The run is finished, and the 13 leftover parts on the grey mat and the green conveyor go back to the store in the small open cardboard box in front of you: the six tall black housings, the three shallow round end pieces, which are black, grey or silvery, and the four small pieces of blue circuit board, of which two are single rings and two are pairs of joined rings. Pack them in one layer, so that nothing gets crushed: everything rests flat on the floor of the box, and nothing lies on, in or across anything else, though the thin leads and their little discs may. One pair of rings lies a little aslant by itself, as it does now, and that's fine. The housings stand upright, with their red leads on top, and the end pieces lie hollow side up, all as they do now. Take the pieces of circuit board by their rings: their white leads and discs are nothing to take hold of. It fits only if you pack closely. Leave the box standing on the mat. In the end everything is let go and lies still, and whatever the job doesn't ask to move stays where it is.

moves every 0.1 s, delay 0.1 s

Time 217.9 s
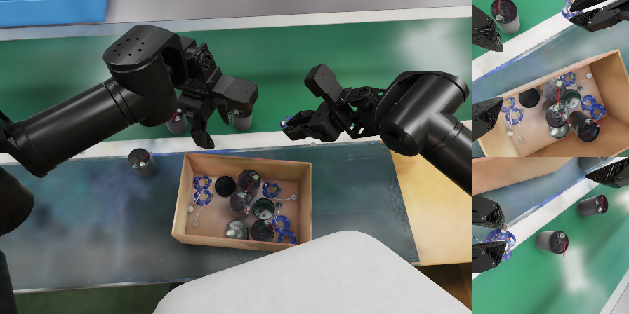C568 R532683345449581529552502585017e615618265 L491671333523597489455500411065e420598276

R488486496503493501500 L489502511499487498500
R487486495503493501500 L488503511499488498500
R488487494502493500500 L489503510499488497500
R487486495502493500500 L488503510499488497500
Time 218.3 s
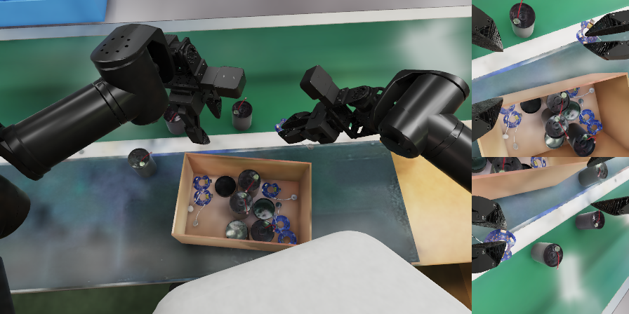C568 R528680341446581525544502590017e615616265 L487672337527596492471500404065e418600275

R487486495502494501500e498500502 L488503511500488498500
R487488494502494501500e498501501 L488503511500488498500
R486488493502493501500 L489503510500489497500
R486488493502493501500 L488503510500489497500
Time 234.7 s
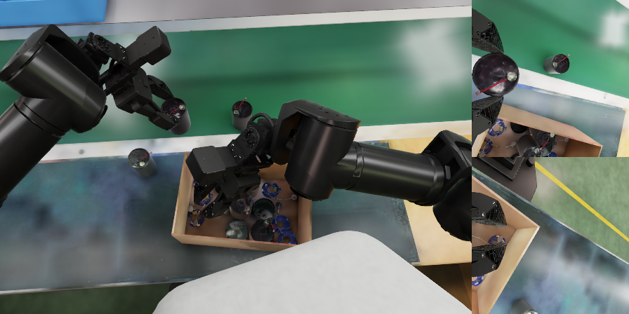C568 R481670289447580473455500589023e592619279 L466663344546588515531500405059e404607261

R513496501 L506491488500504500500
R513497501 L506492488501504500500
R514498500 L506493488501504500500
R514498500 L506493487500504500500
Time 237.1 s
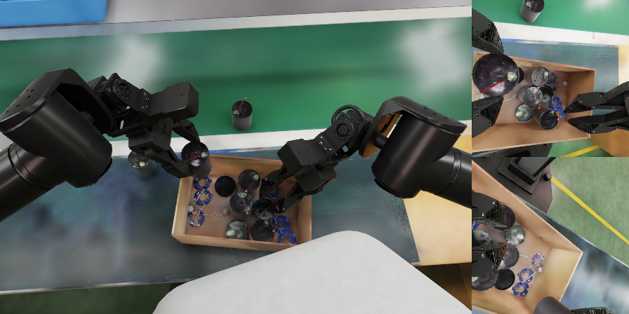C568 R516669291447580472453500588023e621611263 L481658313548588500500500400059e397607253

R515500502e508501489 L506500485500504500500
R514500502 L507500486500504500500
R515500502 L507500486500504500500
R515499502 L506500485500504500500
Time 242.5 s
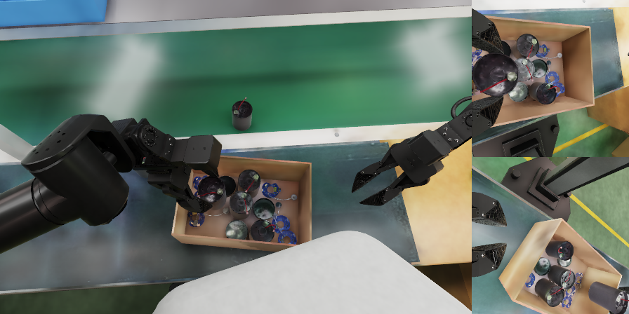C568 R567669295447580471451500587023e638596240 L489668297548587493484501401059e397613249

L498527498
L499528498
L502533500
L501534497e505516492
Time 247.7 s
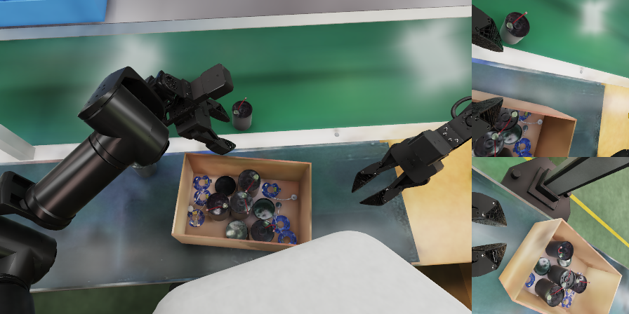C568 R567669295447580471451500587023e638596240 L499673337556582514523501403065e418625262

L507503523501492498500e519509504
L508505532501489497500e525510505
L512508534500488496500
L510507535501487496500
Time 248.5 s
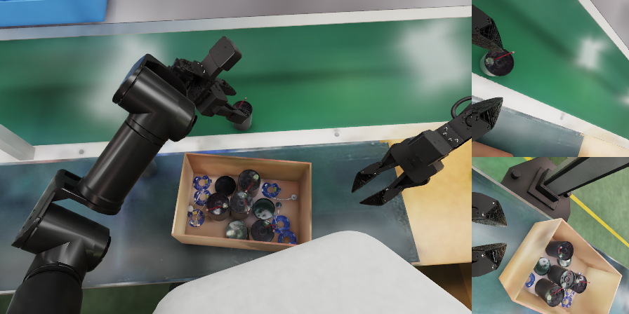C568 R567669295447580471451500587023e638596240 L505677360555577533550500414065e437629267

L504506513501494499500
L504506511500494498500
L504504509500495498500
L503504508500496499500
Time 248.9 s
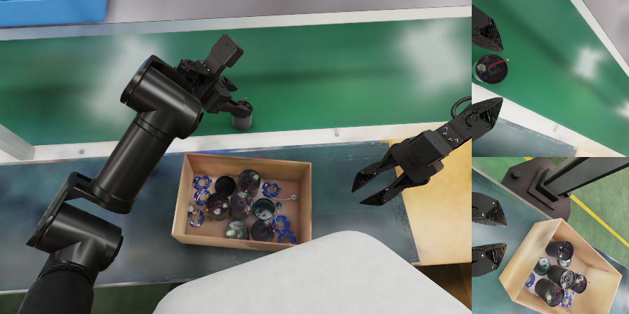C568 R567669295447580471451500587023e638596240 L506679365554575538557501418065e441630267

L503503506500497499500e500496503
L502502506500497499500e498496503
L498502507
L500503506501498500500
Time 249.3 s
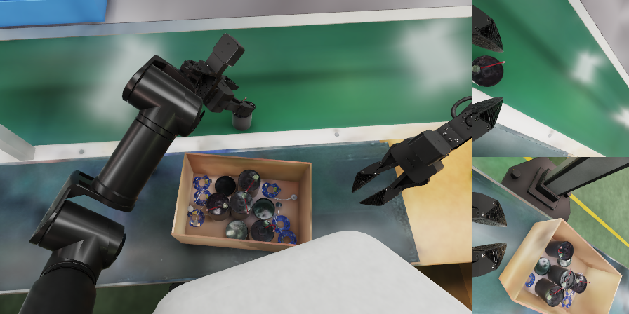C568 R567669295447580471451500587023e638596240 L507681368553575540561500421065e442630268

L502502505501497499500
L502501503
Le497497502
Le497496503
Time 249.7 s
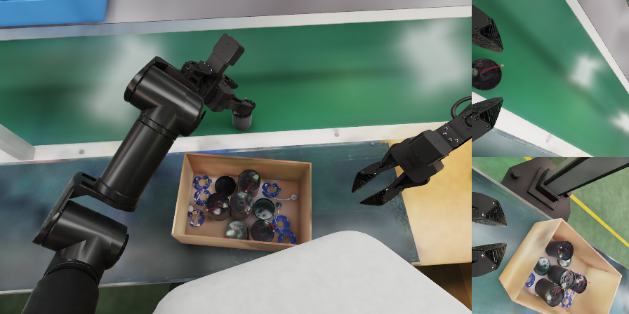C568 R567669295447580471451500587023e638596240 L508681369552574542563500422065e443630268

L498500502
hold
hold
hold
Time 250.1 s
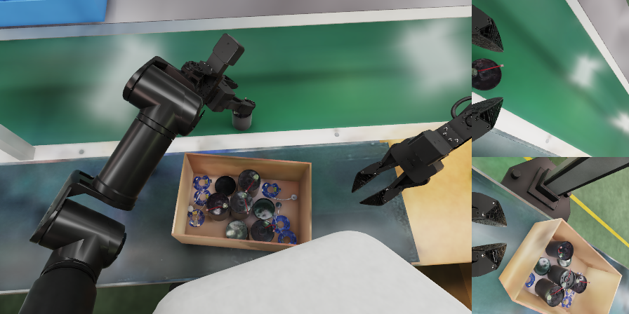C568 R567669295447580471451500587023e638596240 L507682369552574542563500422065e442629268

hold
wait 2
L500513500500500500510
L499527500500500500510
L499534497499500501508
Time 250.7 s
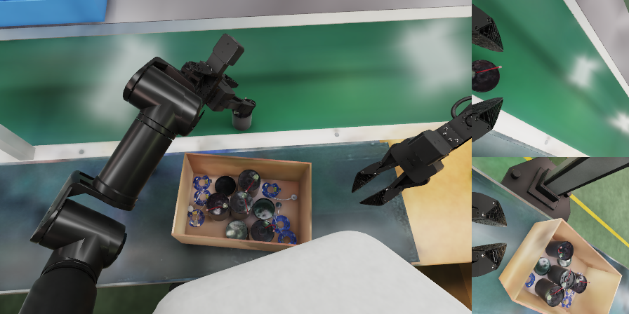C568 R567669295447580471451500587023e638596240 L507683370553573543563501422068e443630268

L499531496
L500523498
L500519498
L500515498e498498502
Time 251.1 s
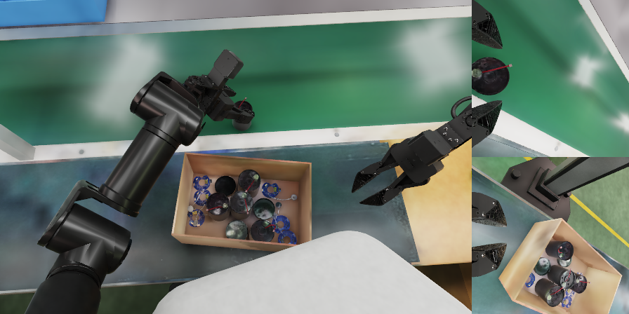C568 R567669295447580471451500587023e638596240 L507694370552574543563501422074e444632266

L501512498e497496503
L496510500
L497508501
L498507500
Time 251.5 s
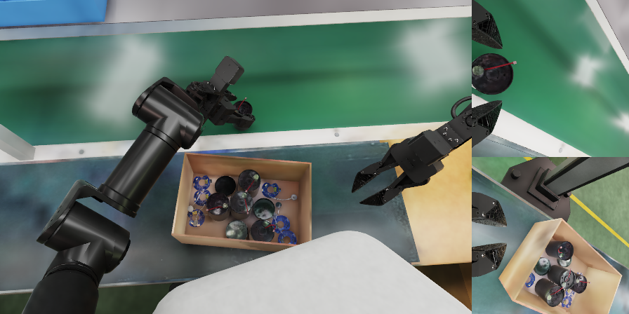C568 R567669295447580471451500587023e638596240 L507698369552574543563500422074e444631267

L500506499
L501506499
L501507499
L500506499e497496503
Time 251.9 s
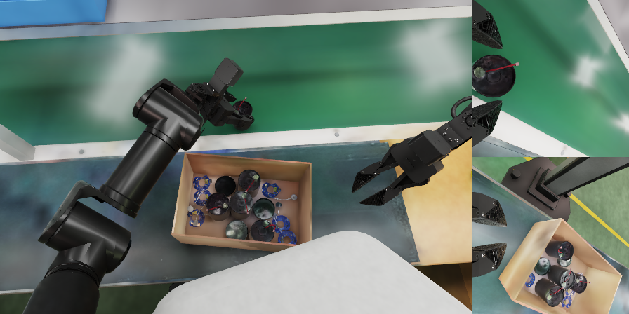C568 R567669295447580471451500587023e638596240 L507700370552574543563501422074e444631267

L500504498e496496503
L496502500
L498501500
L500500500
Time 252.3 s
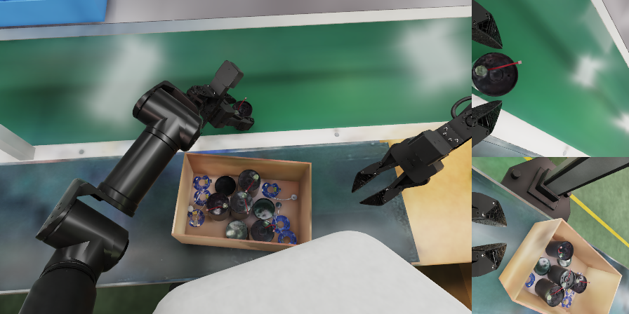C568 R567669295447580471451500587023e638596240 L507702369552574542563500422074e443631267

hold
L500500500500500500494
L500500500500500500494
L500500500500500500488
L500500500500500500488
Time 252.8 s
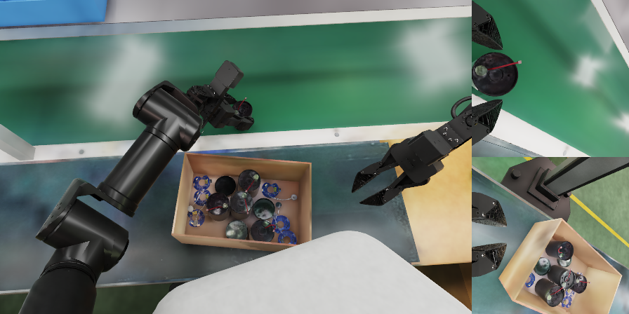C568 R567669295447580471451500587023e638596240 L507702369552574542563500422069e443631267

L500500500500500500488
L500500500500500500488
L500500500500500500488
L500500500500500500488
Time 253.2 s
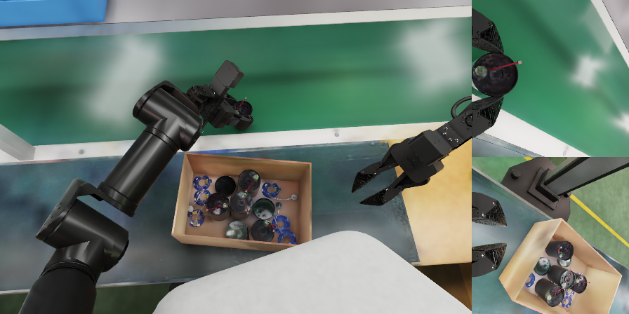C568 R567669295447580471451500587023e638596240 L507702369552574542563500422059e443631267

L500500500500500500494
L500500500500500500494
L500489500500500500494
L500479499500500500504
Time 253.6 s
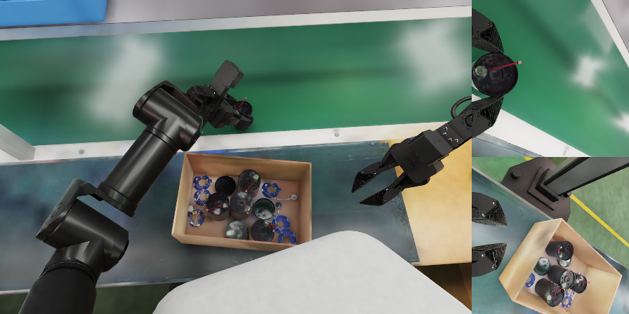C568 R567669295447580471451500587023e638596240 L507701369552575542563500422059e443630267

L505462493501505500500
L508451486501510499500
L512449477501513499500
L514453470501514500500
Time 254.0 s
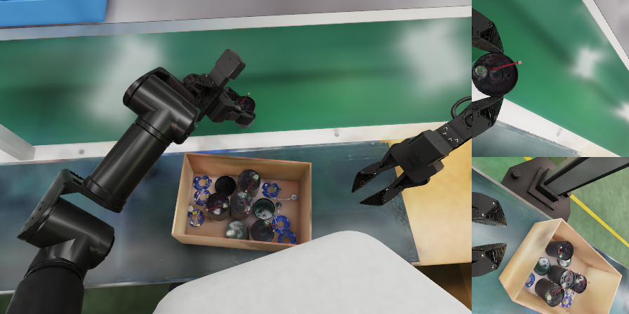C568 R567669295447580471451500587023e638596240 L509687364556574537556499417059e437628268

L517458464501515500500
L517460463501514500500
L517463461501514501500
L518463460501514500500
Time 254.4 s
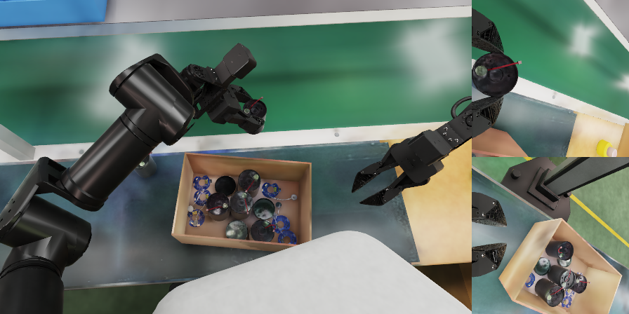C568 R567669295447580471451500587023e638596240 L516671349562575525538499408059e429624268

L516470464501512500500
L513477469501510500500
L513481470501509500500
L508488482501506500500
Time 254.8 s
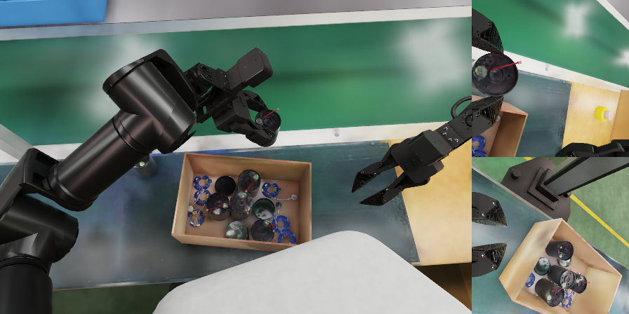C568 R567669295447580471451500587023e638596240 L522660335565574515523500403059e426620269

L509494480500506500500
L511497472500508500500
L515496465500510500500
L509498479500506500500
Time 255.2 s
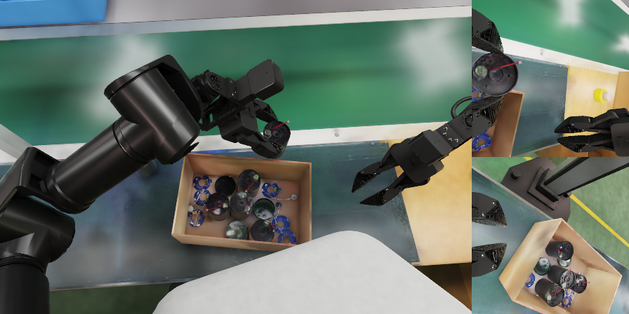C568 R567669295447580471451500587023e638596240 L526657325566574509513500401059e425620269

L509500478500505500500e502506497
L511501471500507500500
L515501465499509499500
L511501477500506500500
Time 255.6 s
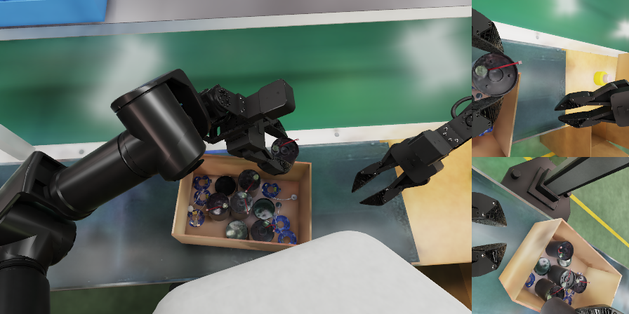C568 R567669295447580471451500587023e638596240 L530658315567575503504500400059e425621268

L509501481500505500500
L509500481500505500500
L508500482500505500500
L507500484500505500500
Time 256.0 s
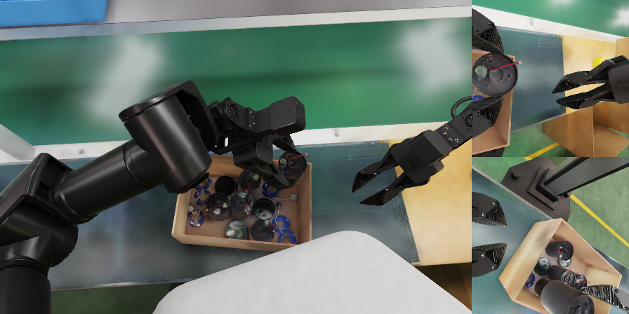C568 R567669295447580471451500587023e638596240 L533658308566575499497500400059e426622268

L506500487500503499500
L506499490500503499500
L505499492
L504499494
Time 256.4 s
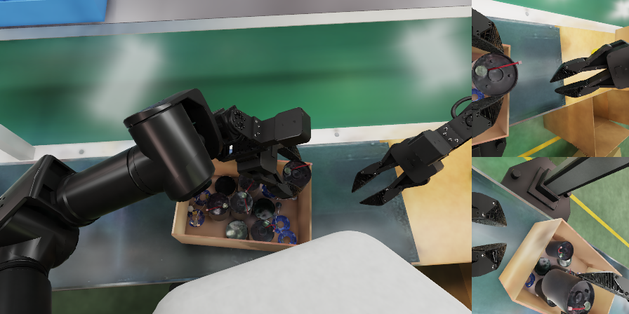C568 R567669295447580471451500587023e638596240 L535659304567574496493500400059e426623268

L503499493500502500500
L503499493
L504499493
L504499495500502500500
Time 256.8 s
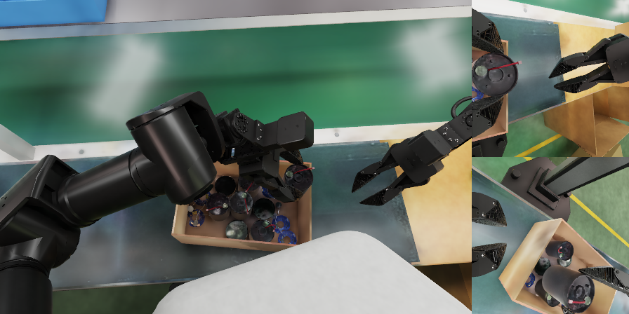C568 R567669295447580471451500587023e638596240 L536659301566575494492500400059e426623268

L502499497
L501499499
hold
hold
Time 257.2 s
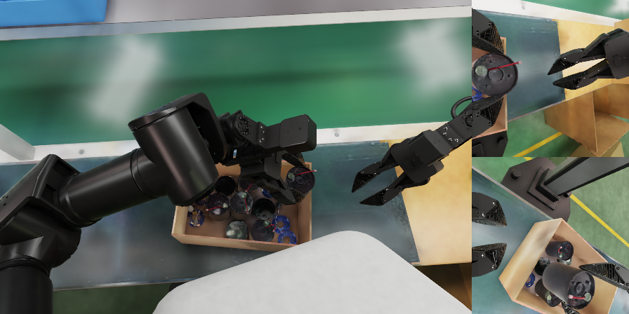C568 R567669295447580471451500587023e638596240 L537659300566575493490500401059e427623268

hold
L501513501500497499500
L502527502500494499500
L500538499499496500500
L499539498
L498540498
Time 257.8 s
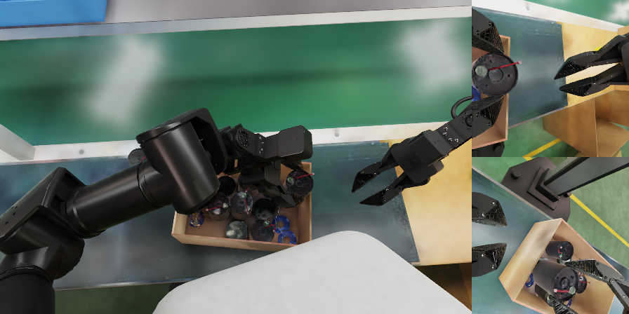C568 R567669295447580471451500587023e638596240 L538668301567574497494501400059e426628264

L498527498
L499528499
L501532502
L499534499
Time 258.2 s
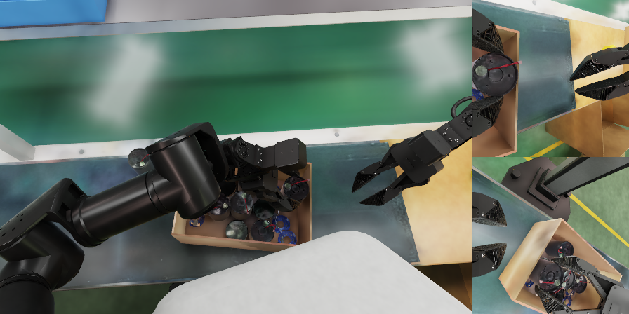C568 R567669295447580471451500587023e638596240 L538680302567574497494501400059e426631261

L501528499
L503523501e507511492
L504520501e508510493
L504515498
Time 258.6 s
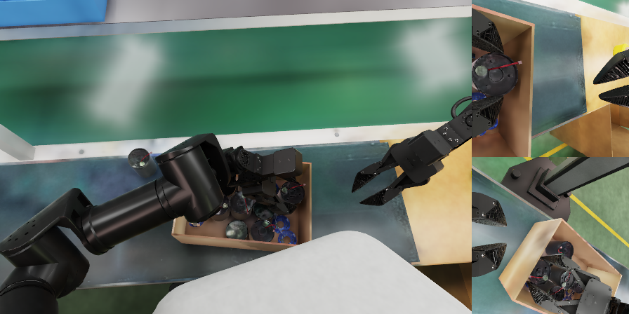C568 R567669295447580471451500587023e638596240 L538691302567575497495501400059e427634258

L502512500
L501511499
L500510498
L500507499
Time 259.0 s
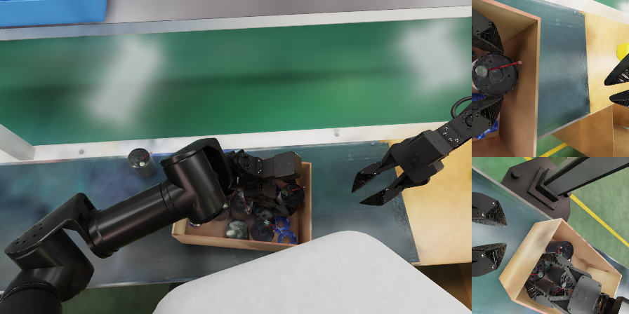C568 R567669295447580471451500587023e638596240 L539695302567574497495500400059e429636257

L501506499
L501505499
L501505499
L501506499
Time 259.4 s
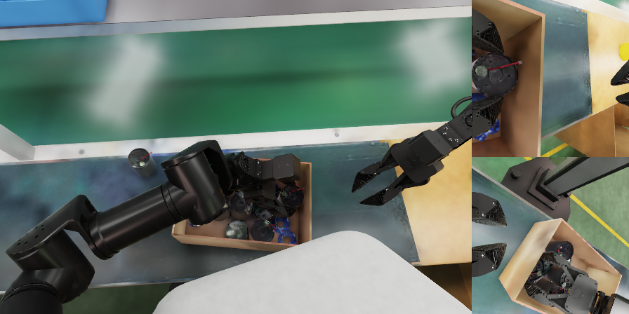C568 R567669295447580471451500587023e638596240 L539698302567574497495500400059e429637256

L501506499
L501503499
hold
hold
